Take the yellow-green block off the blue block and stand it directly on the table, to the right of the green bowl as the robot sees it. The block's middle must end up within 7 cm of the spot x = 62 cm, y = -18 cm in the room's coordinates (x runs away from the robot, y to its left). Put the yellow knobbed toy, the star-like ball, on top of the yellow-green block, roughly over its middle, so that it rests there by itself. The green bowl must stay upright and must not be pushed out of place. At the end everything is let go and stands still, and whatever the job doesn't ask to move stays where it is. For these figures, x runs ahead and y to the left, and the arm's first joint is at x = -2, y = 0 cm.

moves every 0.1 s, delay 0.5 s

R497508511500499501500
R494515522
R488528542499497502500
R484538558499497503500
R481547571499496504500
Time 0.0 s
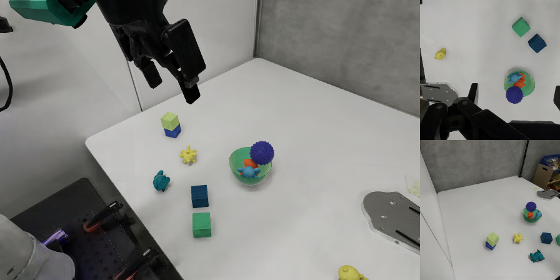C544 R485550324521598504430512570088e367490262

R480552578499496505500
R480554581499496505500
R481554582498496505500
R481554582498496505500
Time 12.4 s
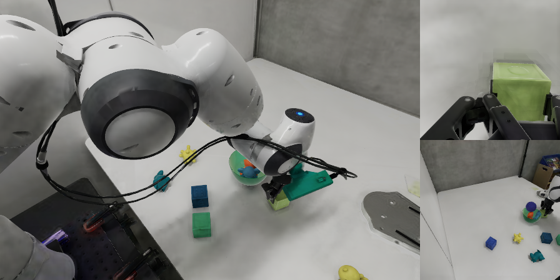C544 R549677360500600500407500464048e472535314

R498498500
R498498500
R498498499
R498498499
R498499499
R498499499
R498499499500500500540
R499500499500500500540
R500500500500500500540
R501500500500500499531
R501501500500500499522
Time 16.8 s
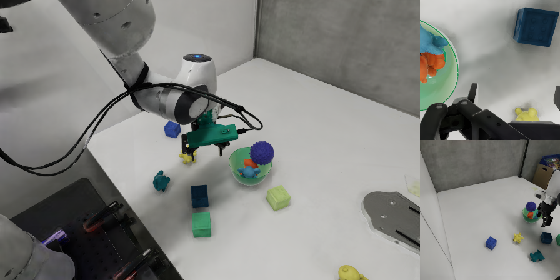C544 R488648385500600500402500482088e440498322

R501523525
R506517516
R508511511
R508507509
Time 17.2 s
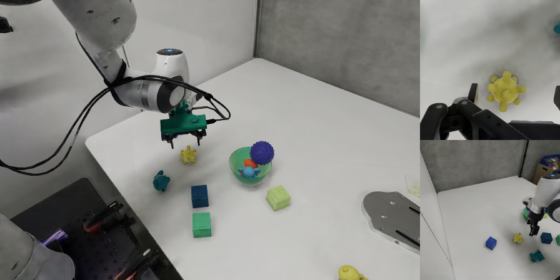C544 R470651402500600500401500489088e435501331

R506506509
R504505508
R502505505
R501503502
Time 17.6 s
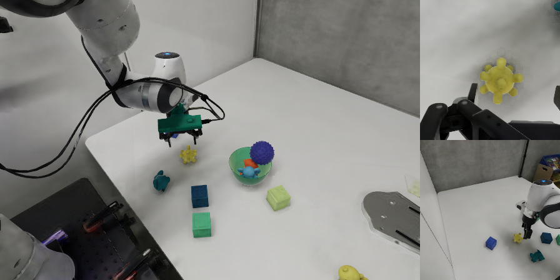C544 R468656407500600500400500490088e436505336

hold
hold
R498498499
R498498498
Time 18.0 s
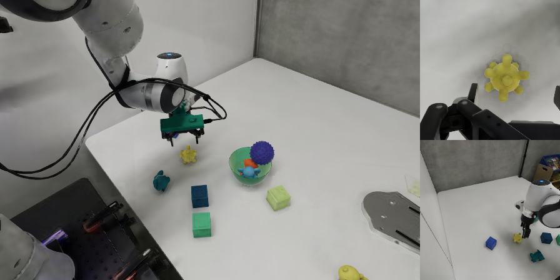C544 R469657409500600500400500490088e437507337

R498498498
R498498499
R498498499
R499498499
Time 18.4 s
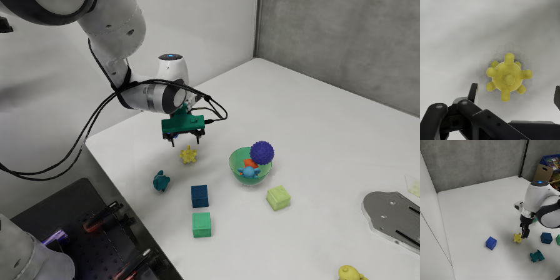C544 R470658410500600500400501490088e438508338

R500498499
R500498499
R500498499
R500498499
R500498499
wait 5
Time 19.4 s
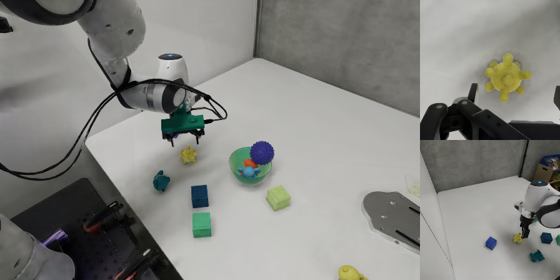C544 R469658410500600500400500490088e437508338

R500509499500502501500
R502517499500503501500
R502527500500504500500
R503536501501504500500
R504541504501503500500
R506544506
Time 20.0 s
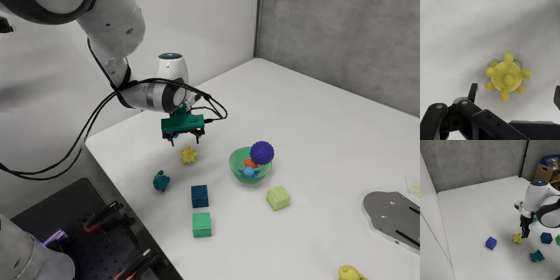C544 R469658410500600500400500490088e437508338

R507541508
R508537509
R508530510502500497500
R508524510502500497500
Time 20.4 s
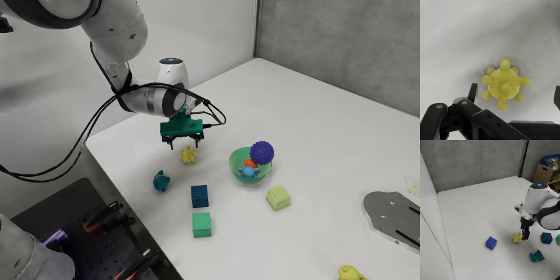C544 R468662408499600499400499494088e439510339

R507517509502500497500
R507513508
R508510507
R508509507
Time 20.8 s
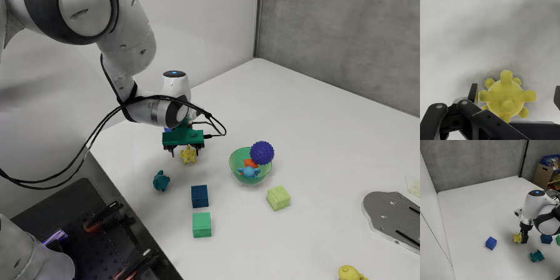C544 R468671407498600498400498495088e441516342

R507509507
R507509506
R505509505
R503507504
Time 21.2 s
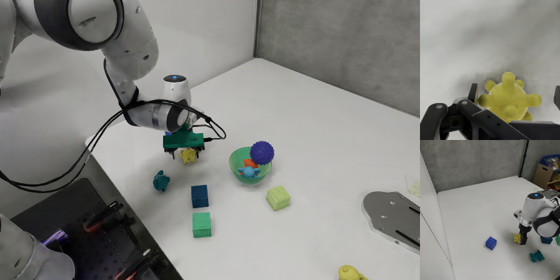C544 R468674408498600499400498496088e442518344

R502504502
hold
hold
R500498500
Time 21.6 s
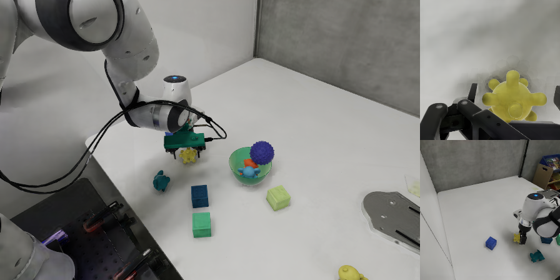C544 R469675409499600500400499495088e442519345

R500498499
R499498499
R499498499
R499498499
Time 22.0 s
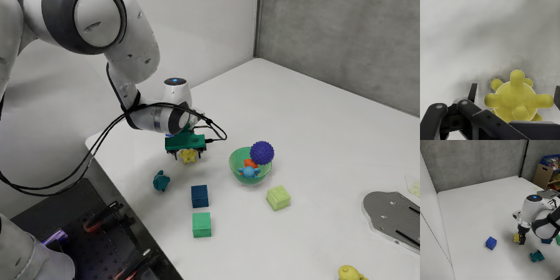C544 R470677410500600500400500495088e442521346

R499498499
R499498499
R499498499
R499498499
R499498499
R499498499
R499498499
R499498499
R499499498
R499499498
R498500498
R499500498
hold
R499499499499500501460
R500499500499500501460
R500500500500500501460
R500500501500500500460
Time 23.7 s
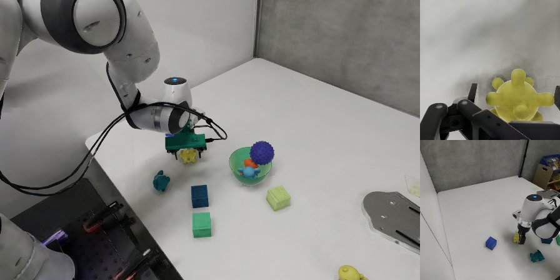C544 R470677410500600500400501495088e442521346

R500501501500500500460
R500502500500500500460
R500502500500500500460
R500502500500500500460
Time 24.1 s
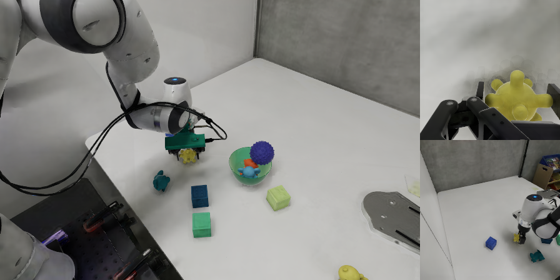C544 R470676409500600500400500495070e441520346

hold
hold
hold
hold
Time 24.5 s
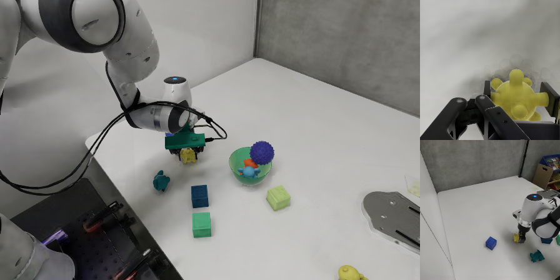C544 R470676409500600500400500495061e441520346

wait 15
R502489498
R503476496
R511459484
R518442473
R527431457
R532427447499497501490
R537431439499496501490
R538438437499496501490
R539447438500496502490
R540454441500496502490
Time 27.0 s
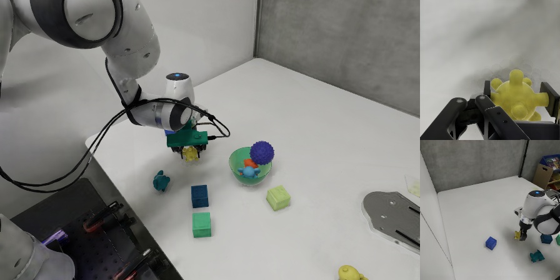C544 R474670407501600500400501497061e442516342

R543461445501495502490
R547466448501495502490
R551473453501495502490
R555478458501496502490
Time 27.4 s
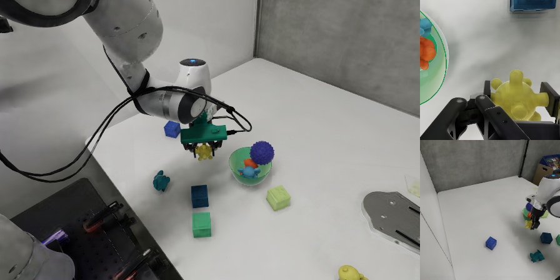C544 R489654392502600500400502495061e444505328

R560485465501496502490
R565493470501496502490
R569506477501495502490
R571517482502495503490
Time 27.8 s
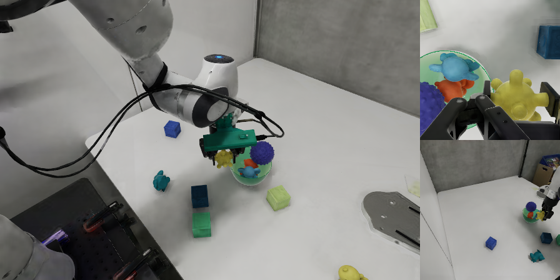C544 R506646374502600499400502493061e446500317

R565527491502496503490
R558534497502497503490
R542533504502498502490
R529529508502498502490
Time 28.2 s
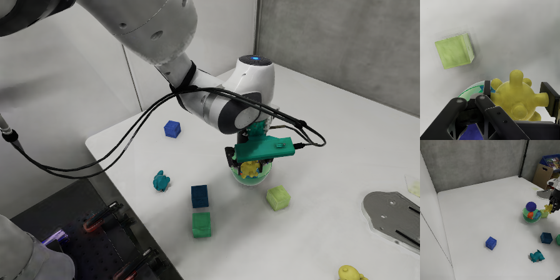C544 R525643361502600498401502490061e451502311

R516516509502498501490
R510503508501498501490
R507494507
R505489506
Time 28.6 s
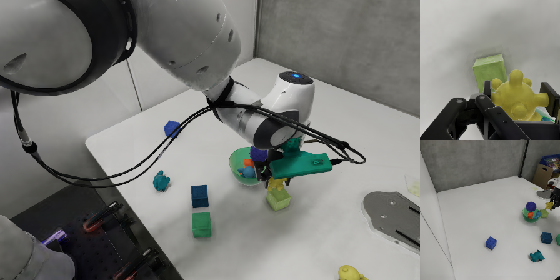C544 R544651355501600498401501488061e461513310

R503488505
R502489505501497501490
R500490504
R499492502
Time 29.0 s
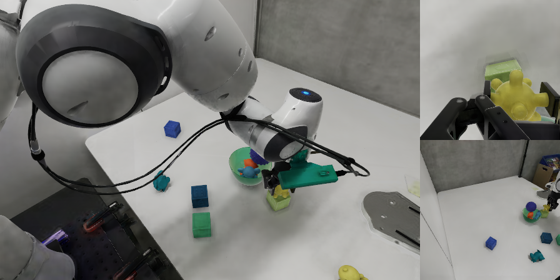C544 R548660355500600499401500489061e467521311

R498494500
R498496498
R498497498
R498499498
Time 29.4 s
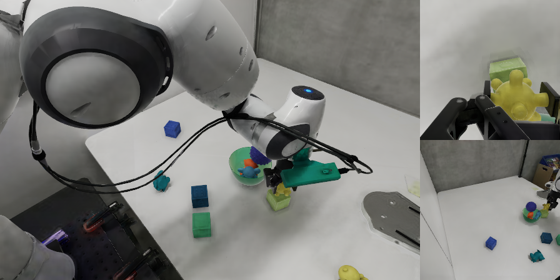C544 R550659357500600500401500487061e467522312

R498500498
R497500499
R497500499
R498500499
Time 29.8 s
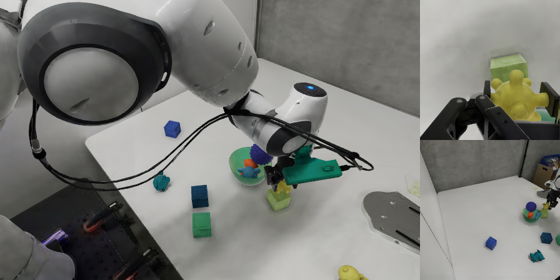C544 R550657357500600500401500486061e467521312

hold
hold
hold
hold
hold
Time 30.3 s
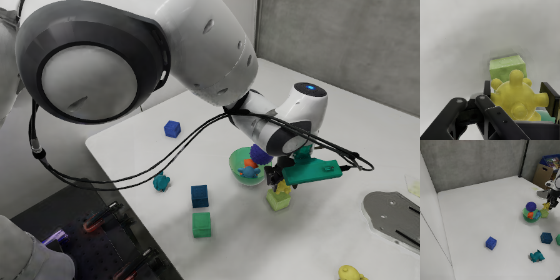C544 R549657357499600500401499486061e466521312

R501506500
R501512500
R501516500
R502520502
R504520503
R505519503
R506514504
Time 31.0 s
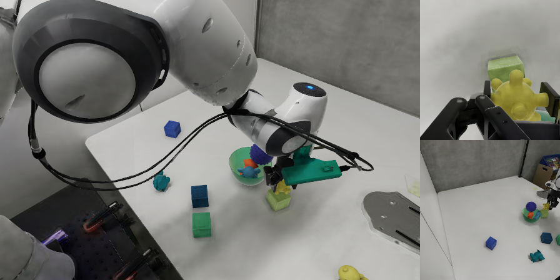C544 R549657356499600500401499486061e466521312

R507511504
R507508504
R507507504
R507507504
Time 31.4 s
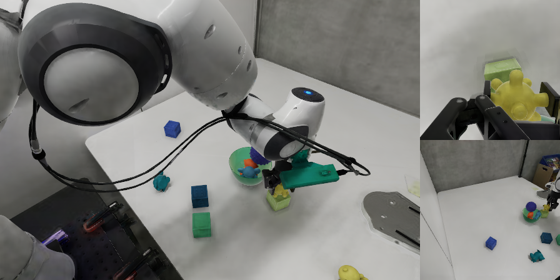C544 R548660356499600500401499486061e467522312

R507507504
R507507504
R506506503
R504504502
R503502501
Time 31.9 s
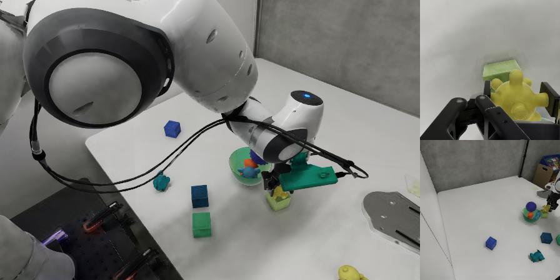C544 R547661356499600500401498486061e467522312

hold
hold
hold
hold
